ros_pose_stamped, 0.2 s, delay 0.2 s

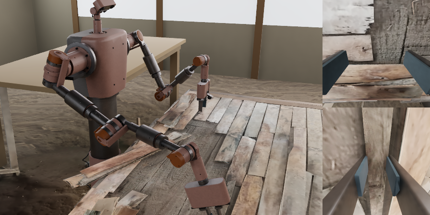R 743 -540 13, 35 0 -94, 94 1 35, 24. L 447 403 89, -2 -2 -100, -2 -100 2, 78. Camera 943 -1679 864, -32 88 -34, 94 34 0
right_pose: {position: {x: 0.7425, y: -0.5403, z: 0.0133}, orientation: {x: 0.694, y: 0.698, z: 0.126, w: 0.124}}
right_gripper: {position: 0.0243}
left_pose: {position: {x: 0.4474, y: 0.4030, z: 0.0892}, orientation: {x: 1.000, y: -0.009, z: -0.009, w: 0.010}}
left_gripper: {position: 0.0779}

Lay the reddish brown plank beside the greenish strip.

right_pose: {position: {x: 0.7404, y: -0.5393, z: 0.0345}, orientation: {x: 0.694, y: 0.699, z: 0.125, w: 0.123}}
right_gripper: {position: 0.0393}
